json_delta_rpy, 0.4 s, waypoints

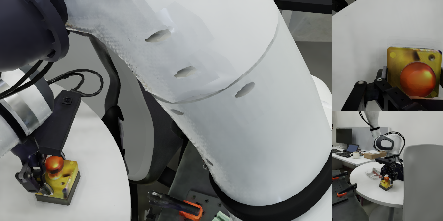R 121 423 41, 4 -24 -97, -98 -18 0, 76. Camera -264 48 795, 63 22 -75, 33 -95 0

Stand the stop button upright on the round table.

{"arm": {"position": {"x": -0.5, "y": -0.7, "z": 1.1}, "rotation": {"roll": 0.0, "pitch": 0.0, "yaw": -0.1}, "grip": 1.00}}
